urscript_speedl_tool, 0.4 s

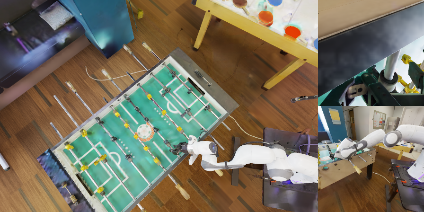R 109 1317 -5, -70 72 -2, -59 -59 -54, 58. Camera 1396, 0 97 25, 100 0 0

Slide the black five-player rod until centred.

speedl(in_tool([0.006, 0.001, -0.003, -0.01, 0.00, 0.02]), a=5)
rq_move(203)
